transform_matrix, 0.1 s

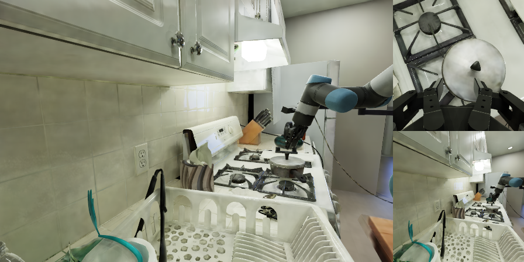R 297 -406 180, 24 -25 -94, -69 -73 2, 48. Camera 567 486 380, 17 -97 -15, -99 -17 -2
matrix: 0.688 -0.686 0.238 0.297 -0.640 -0.727 -0.248 -0.406 0.344 0.019 -0.939 0.180; gripper: 0.048

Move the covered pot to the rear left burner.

matrix: 0.573 -0.800 0.179 0.300 -0.737 -0.599 -0.314 -0.392 0.358 0.048 -0.932 0.153
